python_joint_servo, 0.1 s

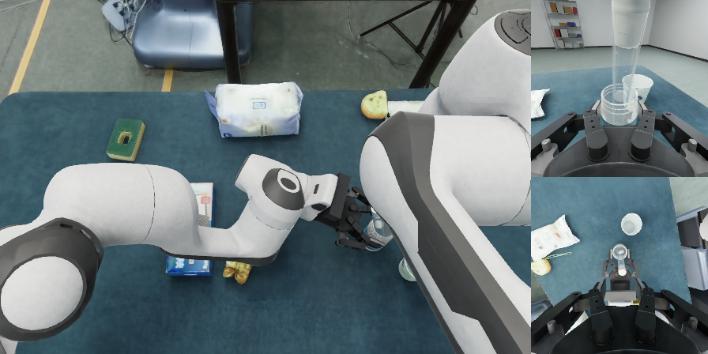R joints -3 -18 0 -134 0 116 62, 451 -271 318, 0 0 -100, -94 34 0, 46. L joints 7 62 -52 -104 -51 145 86, 438 -297 87, -32 -89 -33, -94 33 3, 53. Camera 239 -51 868, 39 0 -92, -3 -100 -1
right.servo_j([-0.048, -0.307, -0.004, -2.332, 0.002, 2.022, 1.080])
right.gripper.move(0.046)
left.servo_j([0.129, 1.078, -0.908, -1.809, -0.895, 2.531, 1.503])
left.gripper.move(0.053)

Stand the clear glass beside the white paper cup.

right.servo_j([-0.048, -0.307, -0.004, -2.333, 0.002, 2.023, 1.080])
left.servo_j([0.116, 1.086, -0.901, -1.791, -0.884, 2.540, 1.515])
left.gripper.move(0.038)
